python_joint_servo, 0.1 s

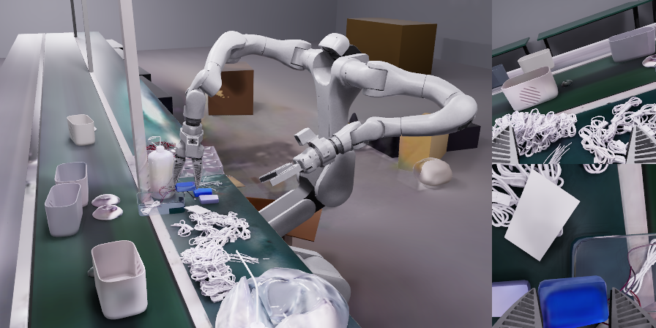R joints 21 -10 -120 -78 67 -63 33, 562 -59 89, 13 -8 -99, 97 -19 14, 74. L joints 167 44 -24 -165 -26 20 34, 367 265 200, 93 1 -36, -10 -95 -30, 119. Camera 959 1686 819, -32 -88 -34, -94 34 0
right.servo_j([0.366, -0.173, -2.102, -1.367, 1.165, -1.097, 0.573])
right.gripper.move(0.074)
left.servo_j([2.918, 0.770, -0.423, -2.887, -0.461, 0.345, 0.596])
left.gripper.move(0.119)

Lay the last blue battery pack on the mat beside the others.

right.servo_j([0.372, -0.253, -2.055, -1.506, 1.249, -1.172, 0.452])
right.gripper.move(0.060)
